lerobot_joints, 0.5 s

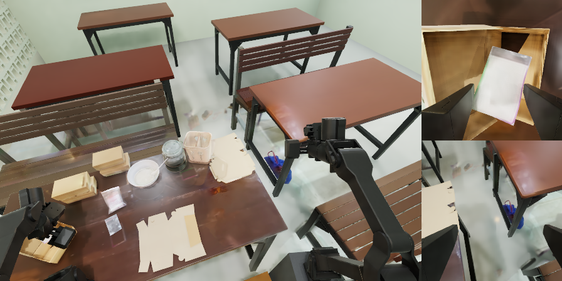R joints -1 70 74 -44 0 0, 354 -407 275, 76 -1 -65, -2 -100 -1, 86. L joints 23 60 42 -55 -20 43, 166 536 102, 12 42 -90, -25 -86 -44, 48. Camera -111 -55 854, 67 -2 -75, -6 -100 -3
{"right_j1.pos": -1.4, "right_j2.pos": 70.4, "right_j3.pos": 73.6, "right_j4.pos": -43.7, "right_j5.pos": -0.4, "right_j6.pos": 0.5, "right_grip.pos": 100, "left_j1.pos": 23.5, "left_j2.pos": 59.8, "left_j3.pos": 41.9, "left_j4.pos": -54.9, "left_j5.pos": -19.5, "left_j6.pos": 43.1, "left_grip.pos": 55}

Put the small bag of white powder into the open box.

{"right_j1.pos": -1.4, "right_j2.pos": 70.4, "right_j3.pos": 73.6, "right_j4.pos": -43.7, "right_j5.pos": -0.4, "right_j6.pos": 0.5, "right_grip.pos": 100, "left_j1.pos": 24.8, "left_j2.pos": 61.6, "left_j3.pos": 36.1, "left_j4.pos": -46.9, "left_j5.pos": -19.3, "left_j6.pos": 44.4, "left_grip.pos": 53}
